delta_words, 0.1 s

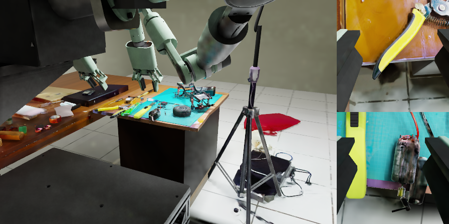R -74 297 1067, 14 91 39, 94 0 -33, 42. L -285 304 1117, 28 82 50, 87 0 -49, 46. Camera 422, 0 35 94, 100 0 0

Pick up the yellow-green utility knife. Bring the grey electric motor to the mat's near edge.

done
